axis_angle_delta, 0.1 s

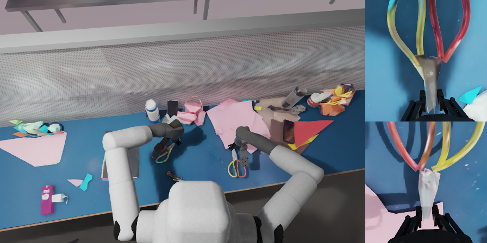R 409 -268 51, 1 0 -100, -21 98 0, 18. L 435 96 62, 0 0 -100, 74 68 0, 20. Camera 56 57 1256, 40 0 -92, 2 -100 1

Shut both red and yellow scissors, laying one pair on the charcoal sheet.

right position: -0.2 1.5 -0.1; rotation: 0.00 0.02 1.00 1.5; gripper: 0.0
left position: -0.1 1.4 0.0; rotation: -0.04 -0.02 1.00 1.6; gripper: 0.0
